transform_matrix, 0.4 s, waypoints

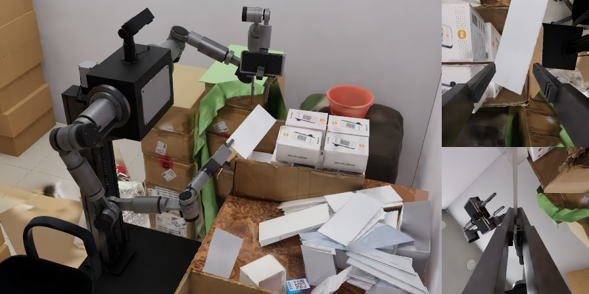R 360 37 260, 16 98 13, -54 20 -82, 3. L 408 226 353, 3 -27 -96, -100 -9 -1, 48. Camera 872 -1473 1331, -28 78 -56, 94 34 0
right matrix: 0.825 -0.541 0.163 0.360 -0.065 0.196 0.978 0.037 -0.561 -0.818 0.127 0.260; gripper: 0.003
left matrix: 0.089 -0.996 0.031 0.408 -0.958 -0.094 -0.272 0.226 0.274 -0.005 -0.962 0.353; gripper: 0.048

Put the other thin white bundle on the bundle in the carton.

right matrix: 0.524 -0.849 0.073 0.386 0.010 0.092 0.996 0.060 -0.852 -0.521 0.057 0.284; gripper: 0.000
left matrix: 0.090 -0.995 0.033 0.409 -0.957 -0.096 -0.273 0.224 0.275 -0.007 -0.961 0.355
